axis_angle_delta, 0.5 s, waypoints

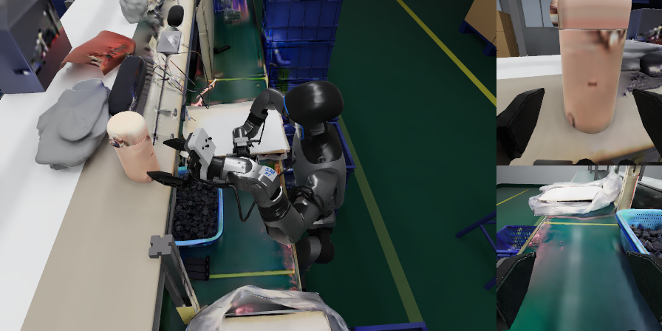R 201 -74 110, -7 99 -11, 100 7 -1, 80. L 380 182 472, 96 -25 7, -25 -97 0, 81. Camera 227 626 939, -4 -66 -75, -100 6 0

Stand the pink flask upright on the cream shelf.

right position: 0.0 0.0 0.0; rotation: -0.31 0.78 0.54 0.1; gripper: 8.2
left position: -1.0 -0.2 0.7; rotation: -0.07 -0.94 -0.33 1.6; gripper: 8.2
